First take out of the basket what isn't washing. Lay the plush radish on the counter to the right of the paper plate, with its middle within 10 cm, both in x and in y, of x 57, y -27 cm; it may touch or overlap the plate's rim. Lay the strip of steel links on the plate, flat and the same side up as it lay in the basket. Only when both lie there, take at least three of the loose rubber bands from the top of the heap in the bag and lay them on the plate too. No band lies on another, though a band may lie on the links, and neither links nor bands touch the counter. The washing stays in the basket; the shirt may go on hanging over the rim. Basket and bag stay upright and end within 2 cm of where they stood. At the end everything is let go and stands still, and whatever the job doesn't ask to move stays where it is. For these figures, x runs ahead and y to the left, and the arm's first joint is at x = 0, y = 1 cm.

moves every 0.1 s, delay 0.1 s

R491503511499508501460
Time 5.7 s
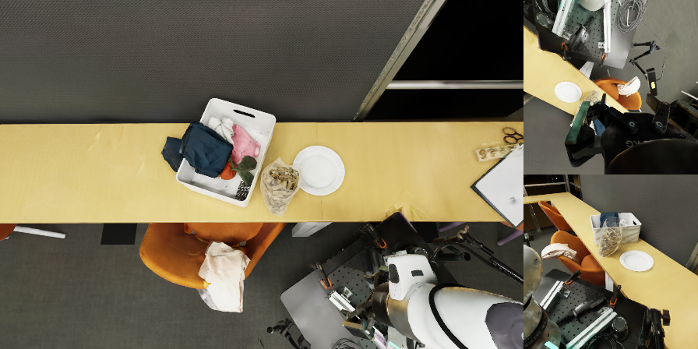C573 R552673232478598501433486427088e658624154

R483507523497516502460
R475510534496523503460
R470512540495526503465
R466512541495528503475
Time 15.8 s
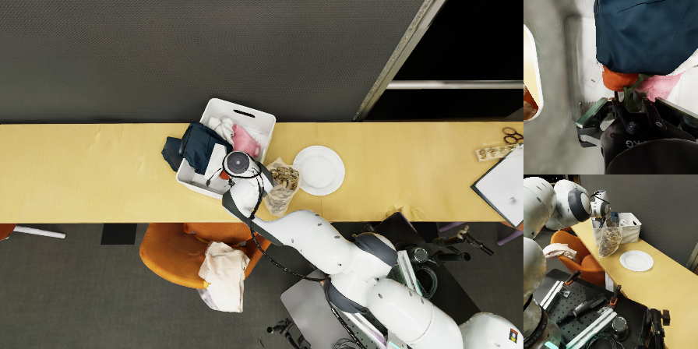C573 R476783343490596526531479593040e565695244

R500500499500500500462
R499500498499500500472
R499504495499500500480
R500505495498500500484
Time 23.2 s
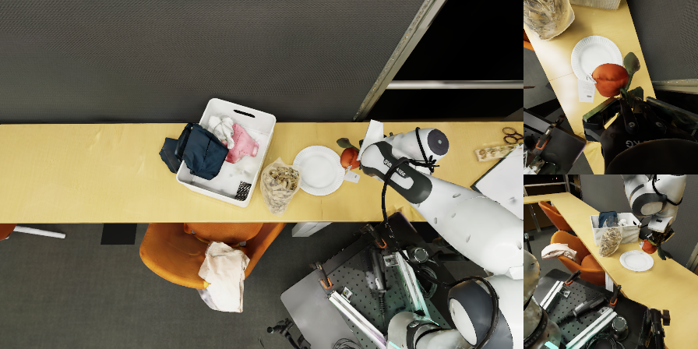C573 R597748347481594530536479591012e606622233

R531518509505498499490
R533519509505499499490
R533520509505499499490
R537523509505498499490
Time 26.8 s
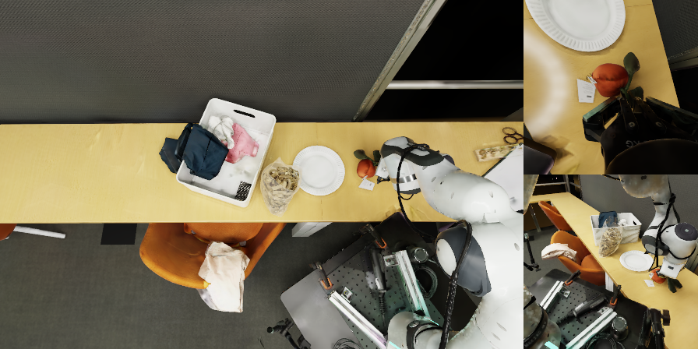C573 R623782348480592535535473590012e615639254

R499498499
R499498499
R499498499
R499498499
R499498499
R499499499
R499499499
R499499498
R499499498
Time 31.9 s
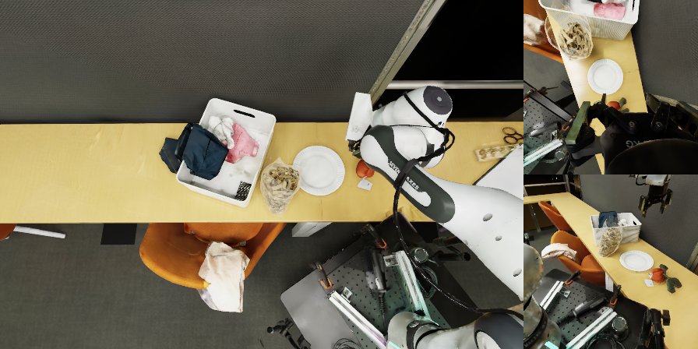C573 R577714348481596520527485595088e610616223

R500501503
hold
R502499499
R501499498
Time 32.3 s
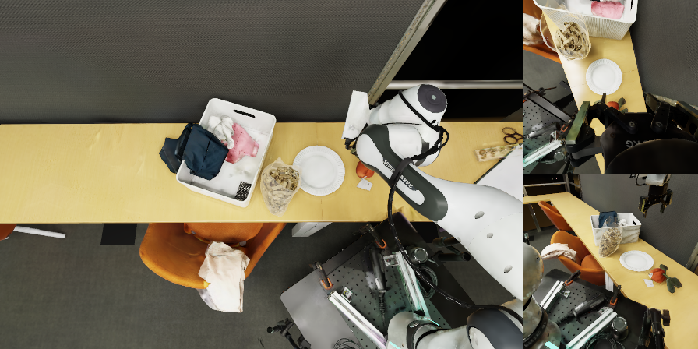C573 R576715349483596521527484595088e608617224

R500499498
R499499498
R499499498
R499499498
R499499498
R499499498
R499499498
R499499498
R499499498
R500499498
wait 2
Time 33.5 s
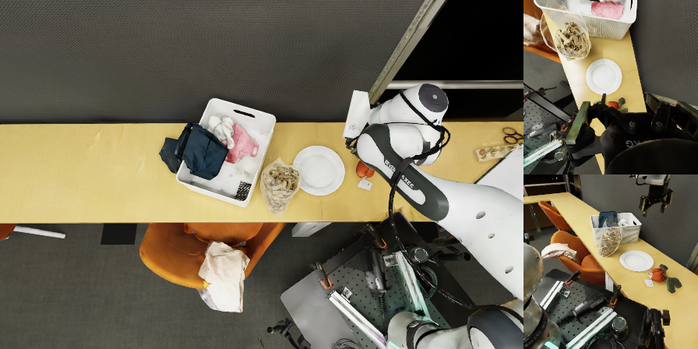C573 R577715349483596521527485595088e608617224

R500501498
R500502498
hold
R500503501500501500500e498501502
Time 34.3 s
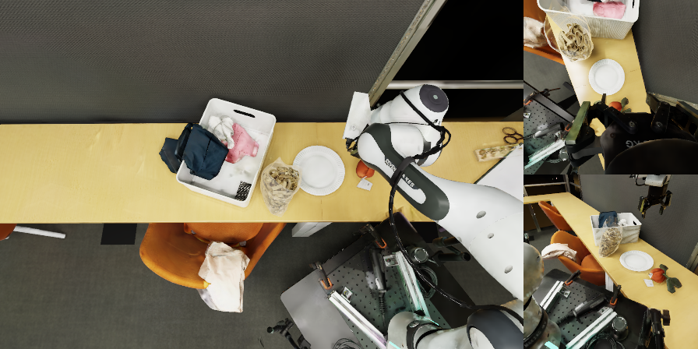C573 R576716347482597518529488595088e608617224

R463523536492521500500e426550531
R442516540495519499500e413563526
R416504539499515497500e406573517
R387494530503509496500e403581506
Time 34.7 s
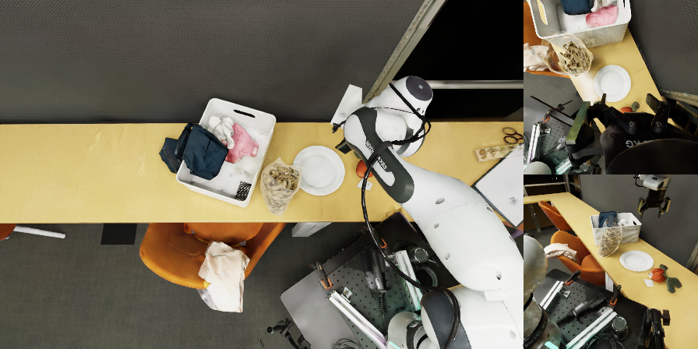C573 R567721351478597511549502587088e592627229

R360487512506501494500e406587493
R391492507506498493500e430570493
R378495488507492492500e437572486
R369500467506488492500e445572482
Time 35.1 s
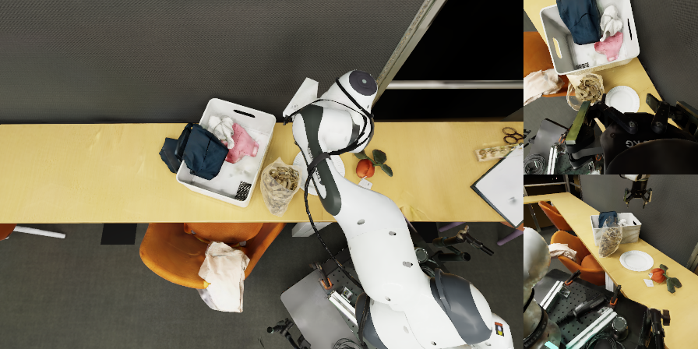C573 R533717353477597513552501585088e570643226

R399501473505490494500e460557487
R390508455506487493500e463557481
R392516442505486492500e468555479
R398519436504485493500e473551480
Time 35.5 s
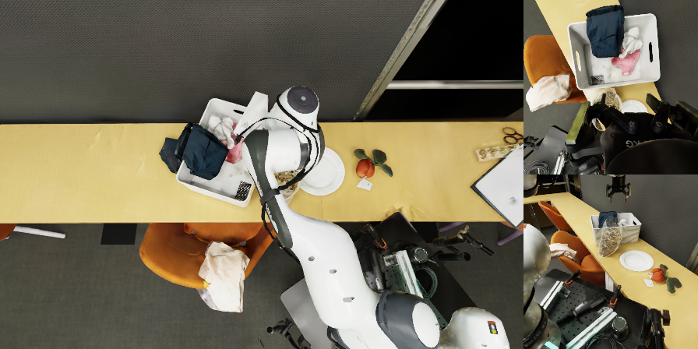C573 R501715341478597514543497590088e558657220

R420520447503488493500e479543485
R451519468503492494500e487531494
R476516488502496496500
R490512499501498497500
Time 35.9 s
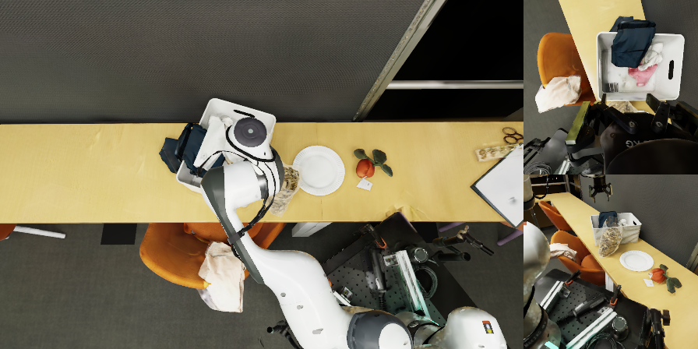C573 R479717326482597514532492594088e552666214

R493508500
R491507499
R488508496
R489508497
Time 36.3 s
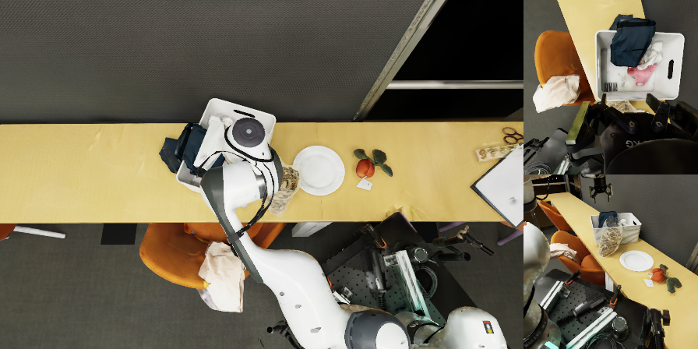C573 R479718326482597514532492594088e551667214

R492508498
R496505500
hold
R501498501
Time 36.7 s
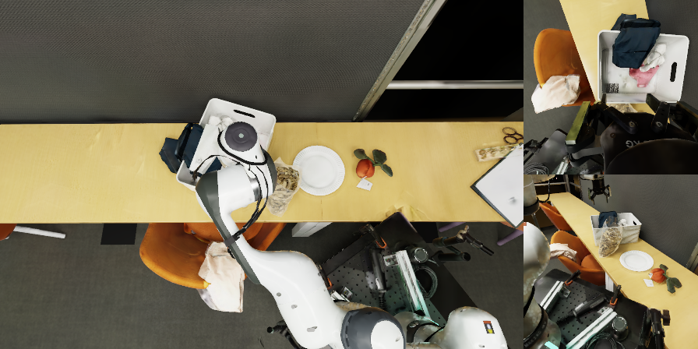C573 R477721325484598515530491595088e551669215

R501496501
R501496500
R500498498
R499499497
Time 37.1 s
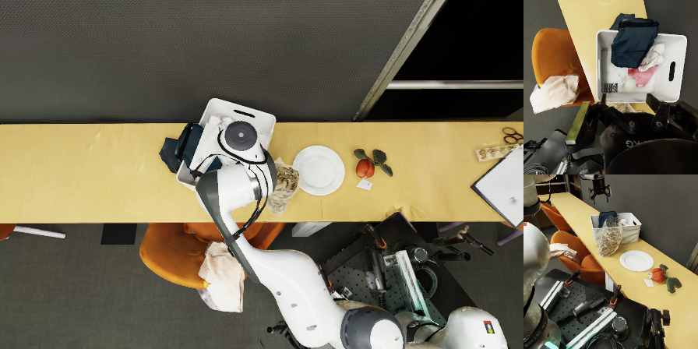C573 R477720326484598515531490595088e551670216

R499499497
R499499497
R499499497
R499499497
R499499497
R499499498
R500500498
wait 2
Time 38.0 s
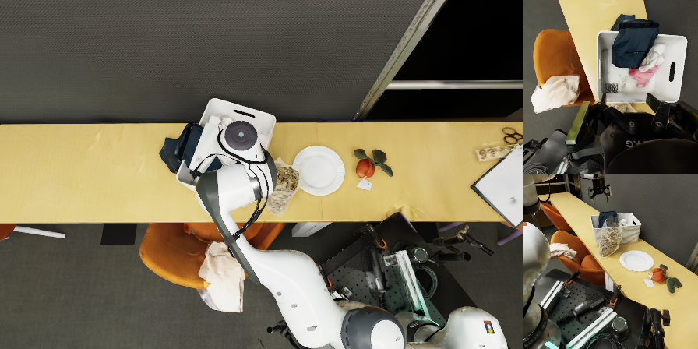C573 R477720326484598515531491595088e551669216

hold
hold
hold
hold
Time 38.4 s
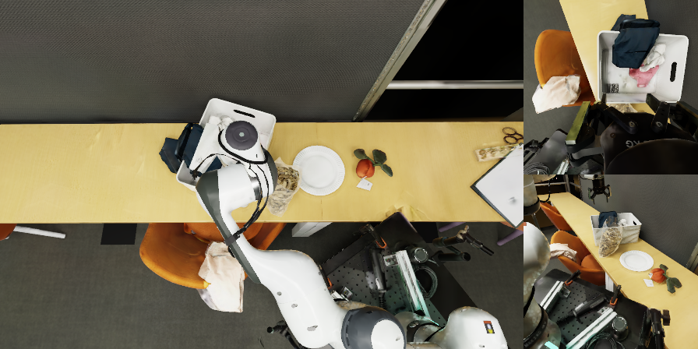C573 R477720326483598514531492595088e551669215

hold
hold
hold
hold
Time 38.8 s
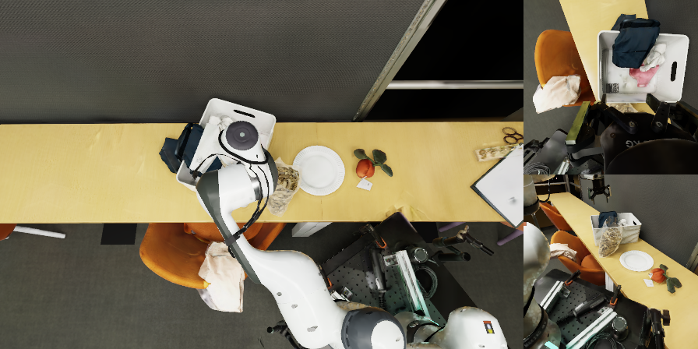C573 R477720325483598514531492595088e551669215

R501514501499500499460
R501529501497500498460
R502543501496500496460
R502538504497500496460
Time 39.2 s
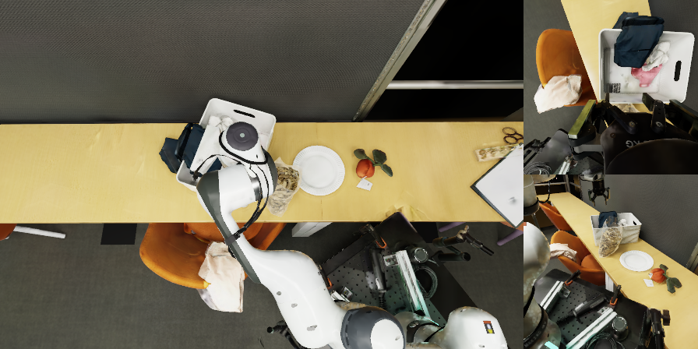C573 R477724324483598511531494595070e551670215

R504541508497501495460
R503544509497501495460
R502549509497501495460
R501540509498501495467
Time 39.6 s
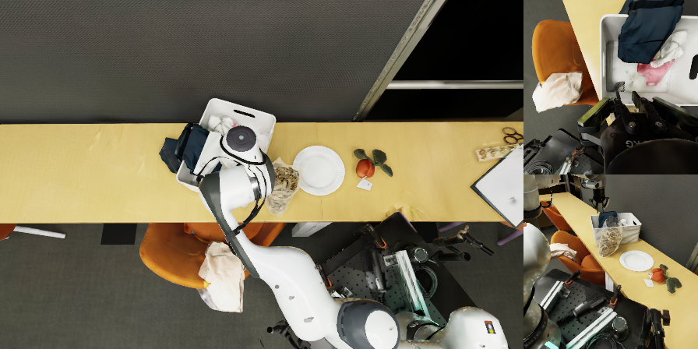C573 R478735323486599506531498595028e551673218

R500542509498501495477
R499545508497501495488
R499551507496501495500
R500542508497501496500
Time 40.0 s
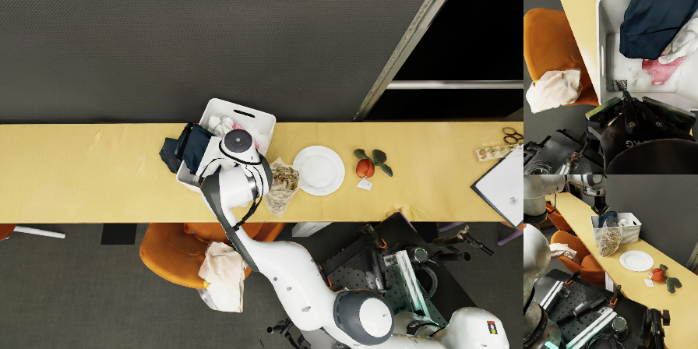C573 R478744323489599503531500595000e552678221

R501545507497501496500
R501548506497501497500
R501550504497501497500
R502555504498501497500
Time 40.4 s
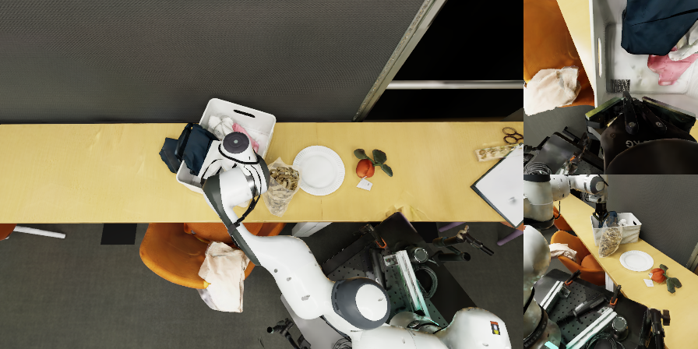C573 R479757323493600499532503595000e553684227

R502559504e511527522
R501554505499501499500e511524520
R503554505
R505552506
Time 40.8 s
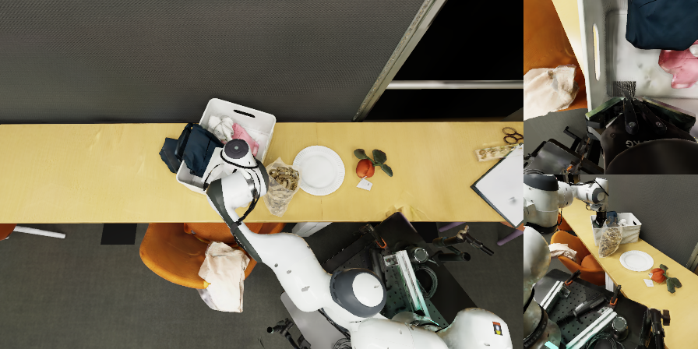C573 R479771322493600496532506595000e555689230

R506547508501501497500
R506545507501501497500e514525521
R506542507
R505537508
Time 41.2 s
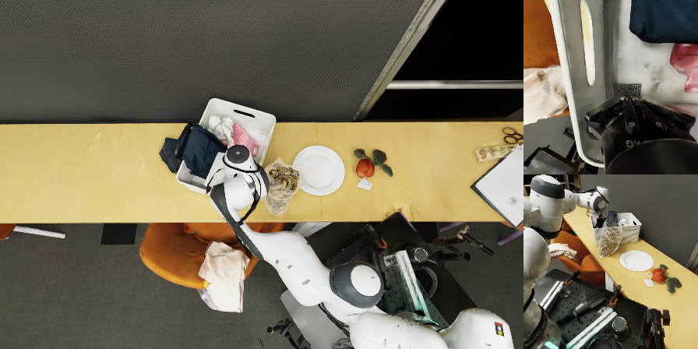C573 R479782321494600495532507594000e556694232

R505532509
R506530509
R506531508
R507526507
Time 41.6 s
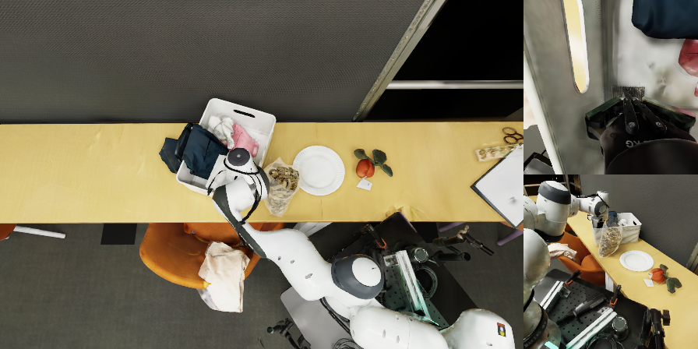C573 R479788322493600495533507594000e559698235

R506522506
R506517510503502498500
R505514515504505499500
R505513519505507500500
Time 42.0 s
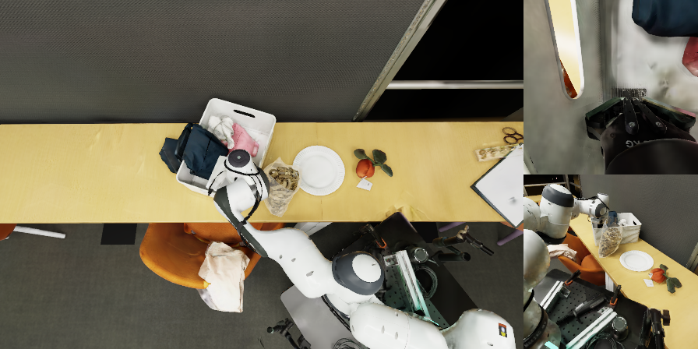C573 R479791323493600496533506594000e560700237

R506514521506508500500
R508515521506510499500
R509516520506511498500e511511512
R510516521506512497500
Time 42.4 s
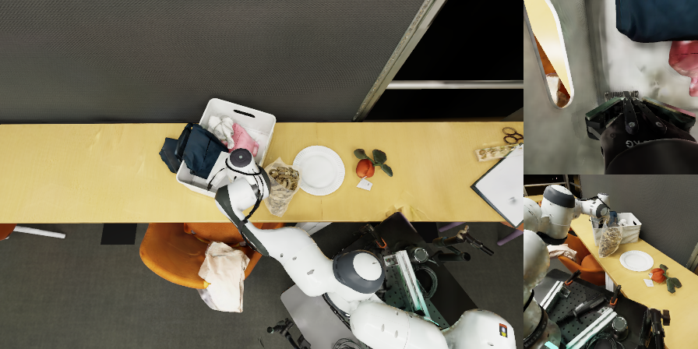C573 R478790326491600500539504592000e561700238

R509515520506513498500
R507508516504510499500e508506509
R508505512503506499500
R506497506502503499500
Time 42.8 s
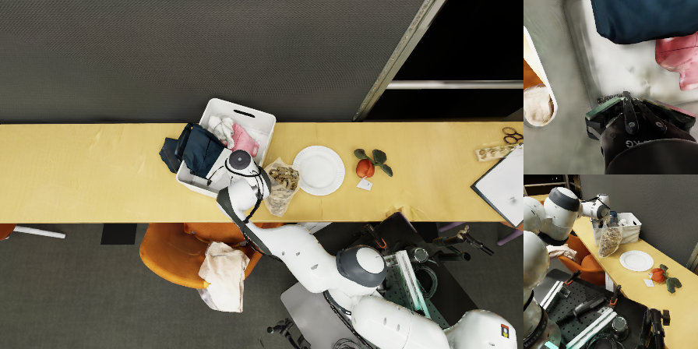C573 R479791331493600507550497587000e562701239

R506490504
R508492504
R509498503
R511504502
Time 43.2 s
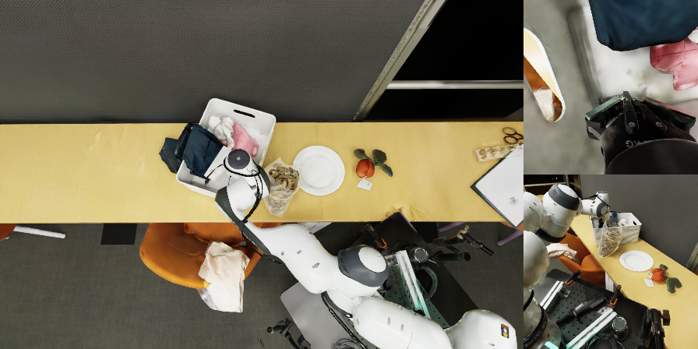C573 R478787332492599509551497586000e561699239

R512509502
R513510503
R512509504
R510507504
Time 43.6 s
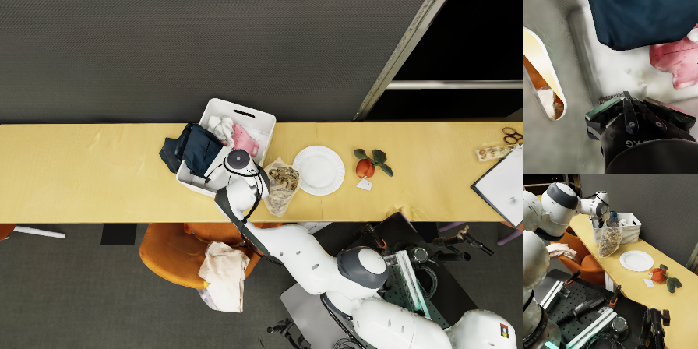C573 R479787332493599508552496585000e560698238

R506504503
R502502502
hold
hold
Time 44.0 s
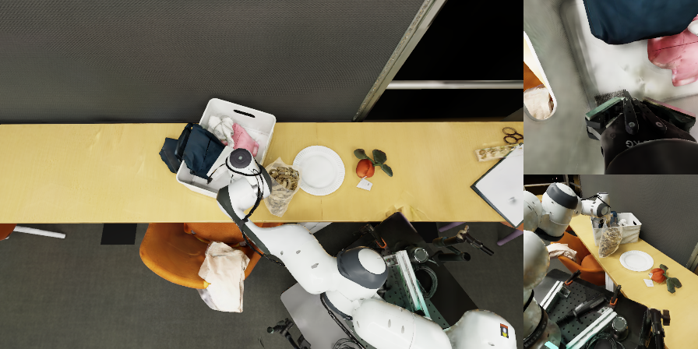C573 R481789332494600508552496585000e560698238

hold
hold
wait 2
R501502491495495500500
R501503482491490500500
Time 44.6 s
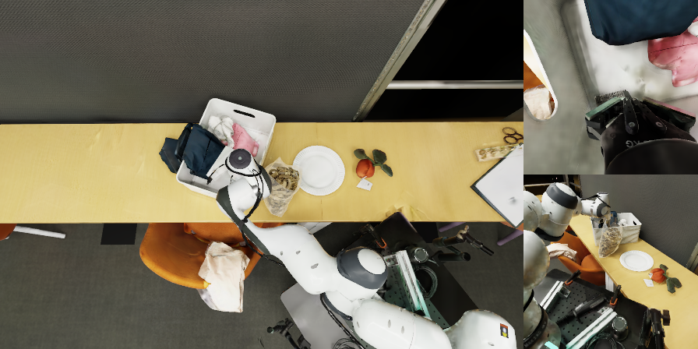C573 R480789332494599508551496586000e560698238

R501503482491491500500
R501503480489490501500
R500501481488490501500
R499500483489492502500
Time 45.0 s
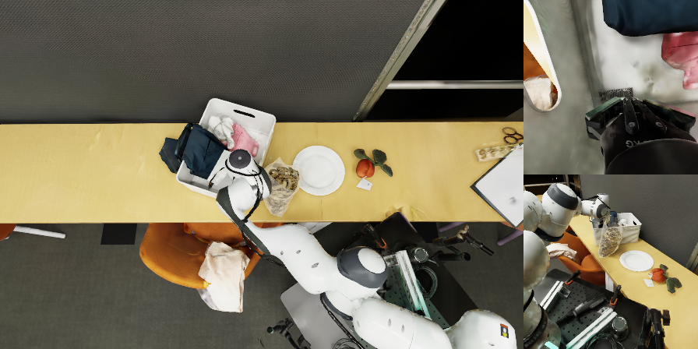C573 R481791328495600502543500590000e561698238

R499502490492495502500e516510519
R500506495495497501500
R500510495496498501500
R500512496497499500500
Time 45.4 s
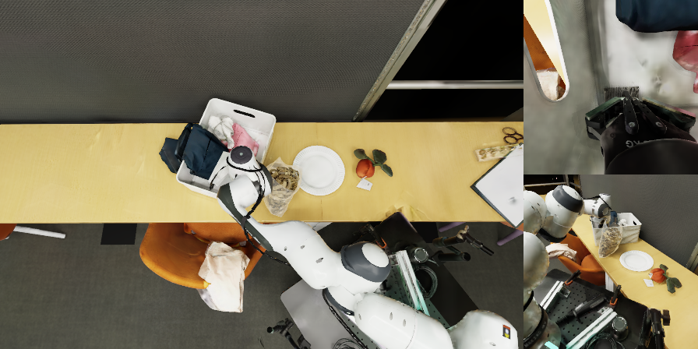C573 R481791326494600496538506592000e563699241

R500513496
R501516496
R502517495
R502517495
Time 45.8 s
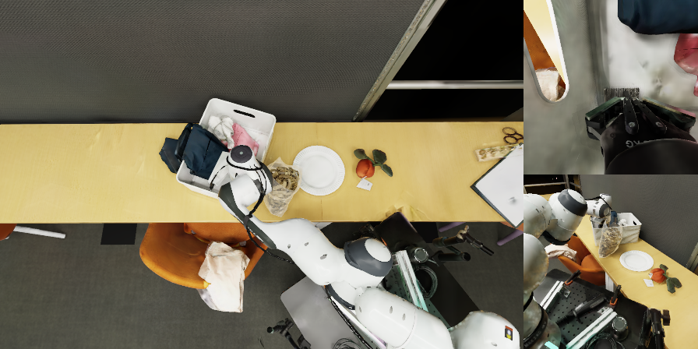C573 R480791326493600495537507593000e565702244

R503517494
R503517494
R503517494498502499500
R503517494498502499500
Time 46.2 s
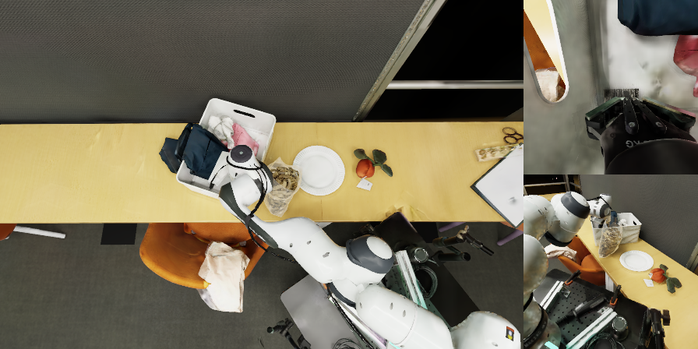C573 R480791326493600495536507593000e567703245

R503517494498502499500
R504517494498502499500
R504517494498502499500
R504517494498502499500
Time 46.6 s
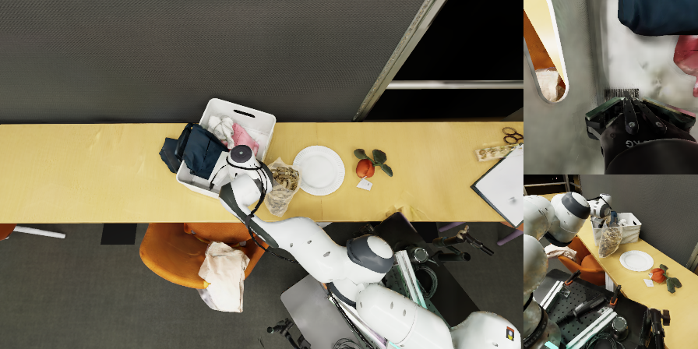C573 R480791326493600495536507593000e567703245

R504517494498502499500
R504517494498502499500
R504517494498502499500
R503524496501502500500
R502531499503502501500
R502531503505504502500e483499481
R503532506506506502500e483498480
R505532507506508501500e483498480
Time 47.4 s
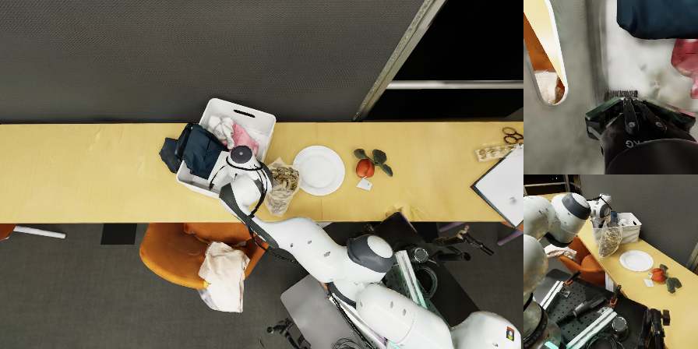C573 R479791328492600498536505593000e567704245

R509532505505508500500
R500500500500500500500
R500500500500500500500
R501500492
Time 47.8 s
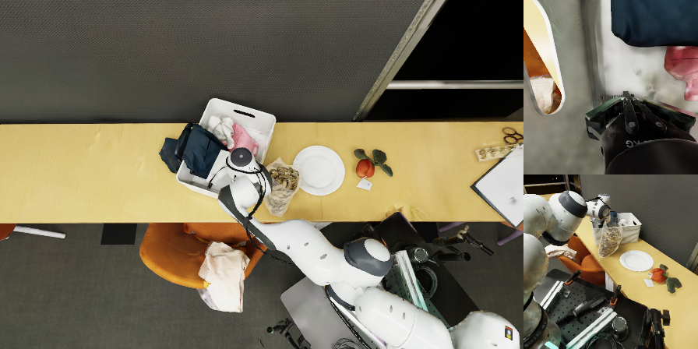C573 R477791330490599502538502593000e565702243

R501500492
R501501492e489489489
R501501493
R502500495
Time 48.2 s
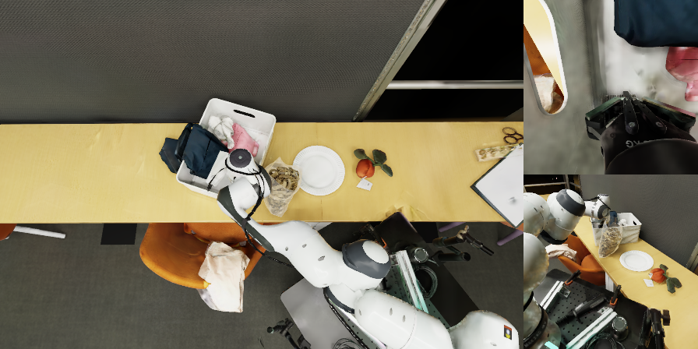C573 R477791329491600503536501593000e564701242

R503500496
R503500496
R502501496
R501500497
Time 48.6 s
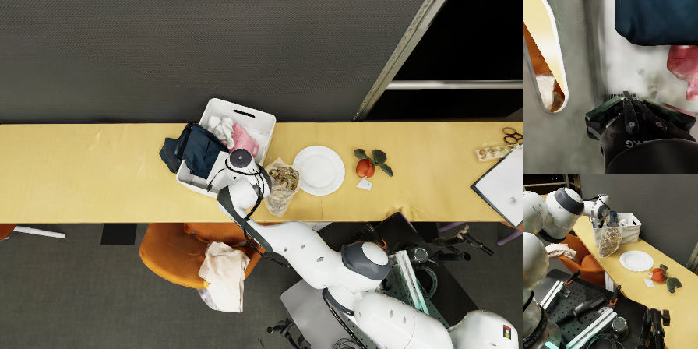C573 R477791328491600502537502593000e563700241

hold
hold
hold
hold
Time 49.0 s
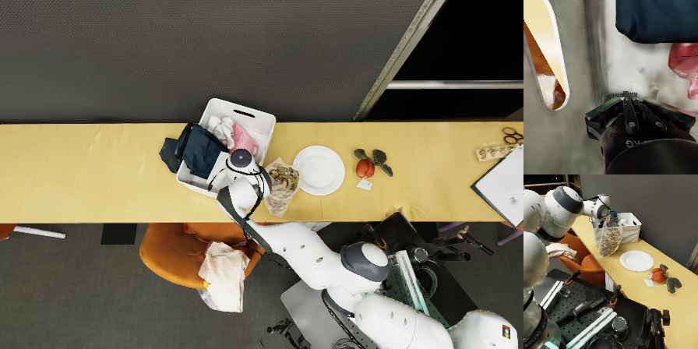C573 R478791328491600501537502593000e562699240

hold
R497490502501497501540
R496480504503493501540
R495480504504486501540
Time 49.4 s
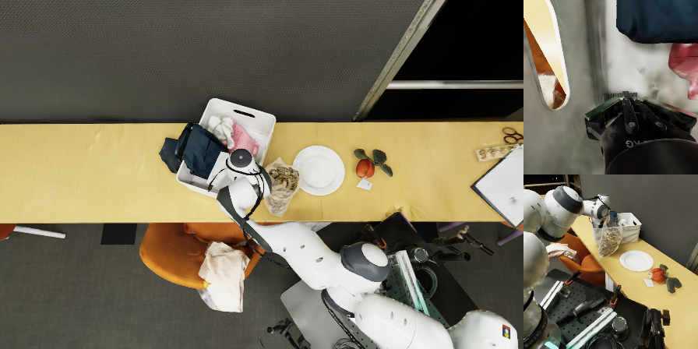C573 R478791328491600501536502593007e562699240

R495482504504480502540
R496487504505476501540
R498492504505475501540
R496494504505474502540
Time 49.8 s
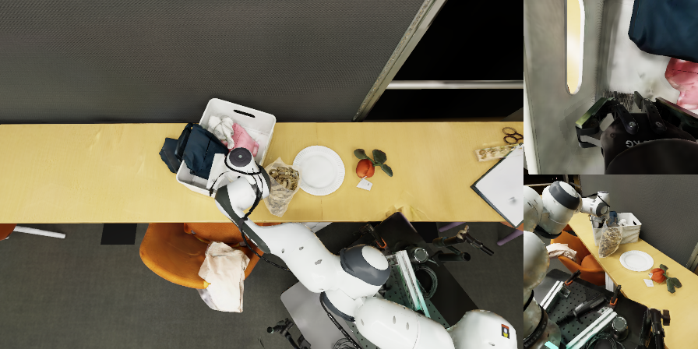C573 R476787328489599502516499599047e560695238

R495495503505473502537
R491494502505473502527
R488493501505473502517
R487493500506473502507
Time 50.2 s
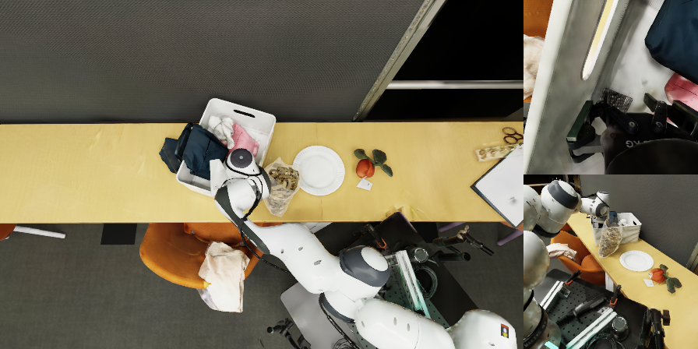C573 R475787328487599503489496599085e560695237

R486493500506473502500
R486493499506473502500
R487494497506473501500
R487496496505472502500
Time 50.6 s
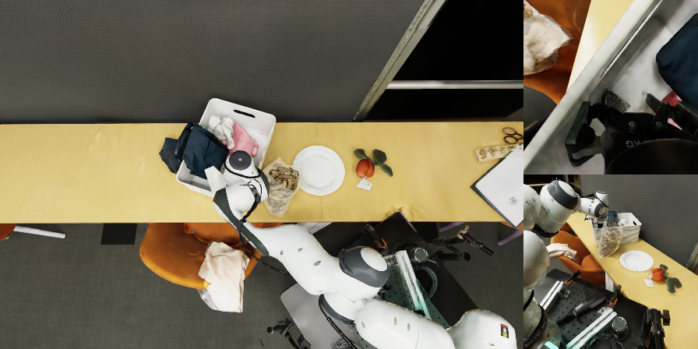C573 R472787326484599503463491592088e559695237

R487497494504472502500
R488498493503472502500
R489499493503472502500
R490499492502474503500
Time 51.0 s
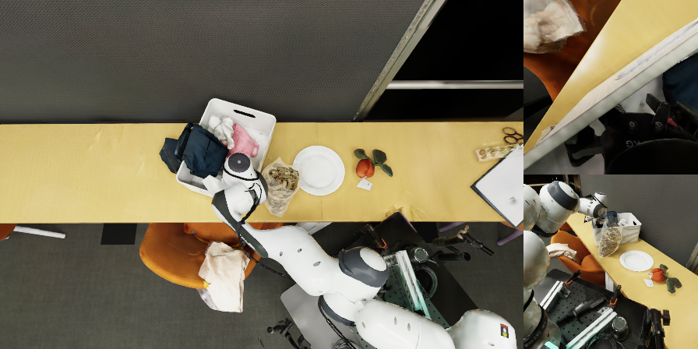C573 R469788323482598501438488578088e559695236

R492499493500477504500
R493499494499481504500e507502510
R495497498499487503500
R496496500500489502500
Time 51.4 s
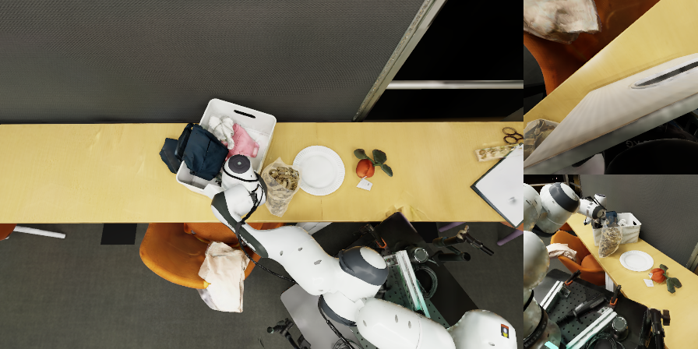C573 R467790319479598496423486562088e559695236

R497496500500488502500
R497497499500487502500
R498498499500487502500
R500497501500491501500
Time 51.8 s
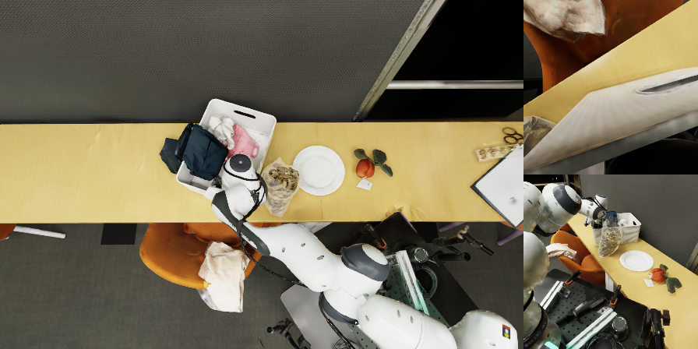C573 R465790317476597493416483552088e560696237

R502497503500494500500
R503496505
R503495506
R503495506
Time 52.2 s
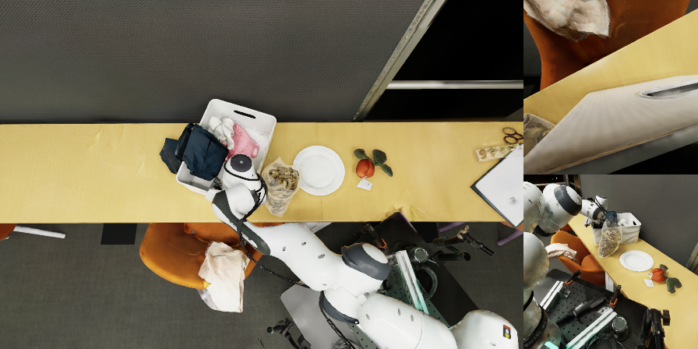C573 R464791316475596491414482547088e560696238

R504495507
R503496507
R502497506
R500500504
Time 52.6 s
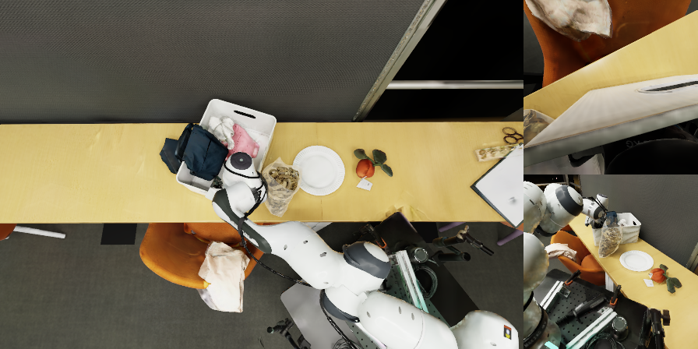C573 R465789317476597490413483546088e561696239

R499502502
R499503500
R499503499
hold
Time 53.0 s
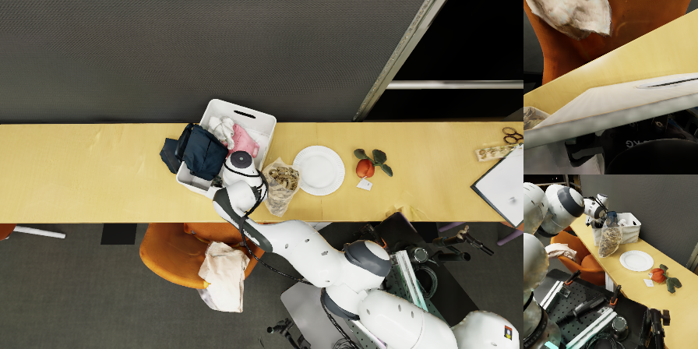C573 R465789317476597490413483546088e562697240

hold
hold
hold
hold
